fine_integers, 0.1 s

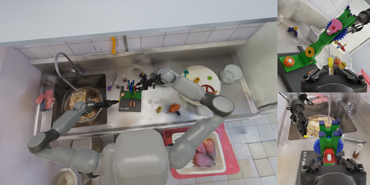R 497 -49 234, 9 71 -70, 99 -13 -1, 32. L 416 111 165, 18 -96 -22, -63 -28 73, 13. Camera 75 -44 1285, 34 -2 -94, -10 -100 -2
49670,-4861,23376,-18871,-16467,-7826,3155,41586,11113,16539,17736,-5000,6485,1277

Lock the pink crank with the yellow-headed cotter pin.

49663,-4878,23375,-18892,-16456,-7805,48,40852,8208,18721,16892,-1891,5670,0
